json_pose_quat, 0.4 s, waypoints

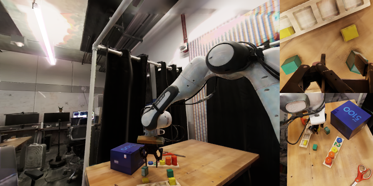R 549 154 69, -1 2 -100, 63 78 1, 53. Camera -74 489 392, 90 -41 14, -40 -91 -4
{"arm": {"position": [0.549, 0.154, 0.069], "rotation": [0.009, -0.335, -0.942, -0.008], "gripper": 0.053}}

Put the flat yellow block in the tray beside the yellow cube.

{"arm": {"position": [0.539, 0.199, 0.045], "rotation": [0.002, -0.123, -0.992, 0.001], "gripper": 0.052}}
